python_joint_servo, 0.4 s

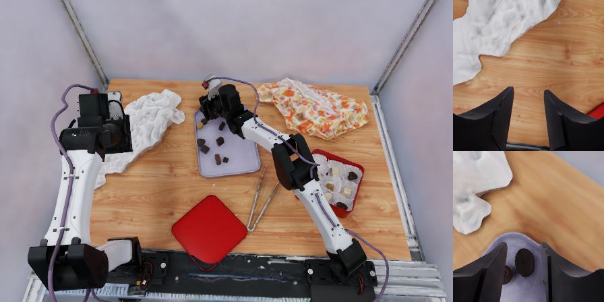R joints 35 156 129 9 -9 -4, 578 131 68, 67 67 -31, 71 -71 1, 37. L joints 5 68 71 -54 -1 -1, 288 335 239, 63 7 -77, 12 -99 0, 32. Camera -168 14 976, 51 3 -86, 4 -100 -1
right.servo_j([0.608, 2.717, 2.243, 0.153, -0.159, -0.066])
right.gripper.move(0.037)
left.servo_j([0.091, 1.184, 1.243, -0.938, -0.014, -0.012])
left.gripper.move(0.032)

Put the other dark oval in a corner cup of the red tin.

right.servo_j([0.609, 2.735, 2.246, 0.152, -0.156, -0.067])
right.gripper.move(0.038)
left.gripper.move(0.031)
